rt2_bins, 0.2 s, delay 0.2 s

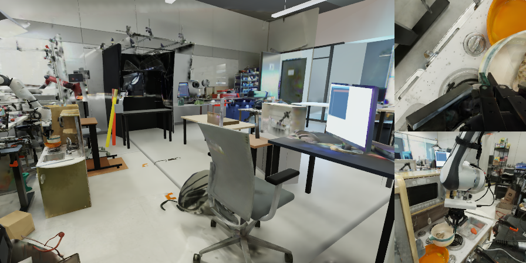R 513 102 147, -11 22 -97, 71 70 8, 4. Camera 920 -2489 691, 47 86 -22, 88 -48 0

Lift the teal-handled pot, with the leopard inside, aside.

0 132 114 110 131 128 122 255
